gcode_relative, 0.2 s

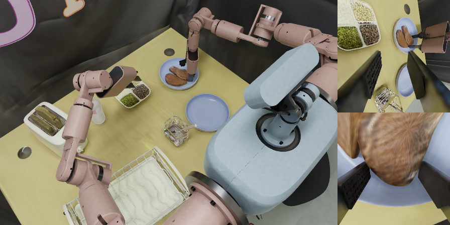R 557 -378 23, 0 -1 -100, 72 -69 0, 68. L 584 -46 222, 13 -69 -71, -26 -72 65, 35. Camera -32 347 1131, 38 -37 -85, -69 -72 0

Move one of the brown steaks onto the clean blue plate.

T1 G91 G1 X-0.4 Y0.0 Z13.4 A-0.1 B0.0 C-0.1 S27.2
T2 G91 G1 X0.0 Y0.0 Z0.0 A0.0 B0.0 C0.0 S35.8
